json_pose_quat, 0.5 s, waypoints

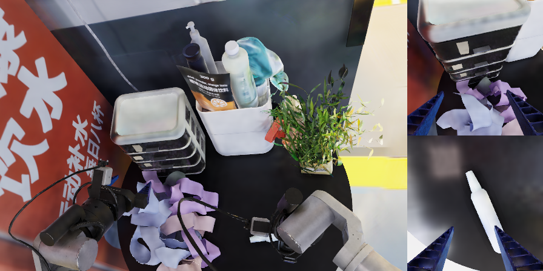R 332 -191 89, 3 27 -96, 100 -9 1, 69. L 434 221 247, 79 -11 -60, -15 -99 -2, 103. Camera 158 -219 1063, 44 26 -86, 11 -96 -24
{"right": {"position": [0.332, -0.191, 0.089], "rotation": [0.089, -0.730, -0.670, -0.101], "gripper": 0.069}, "left": {"position": [0.434, 0.221, 0.247], "rotation": [0.026, 0.891, -0.073, 0.447], "gripper": 0.103}}

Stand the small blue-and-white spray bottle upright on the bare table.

{"right": {"position": [0.350, -0.185, 0.080], "rotation": [0.044, -0.655, -0.753, -0.039]}}
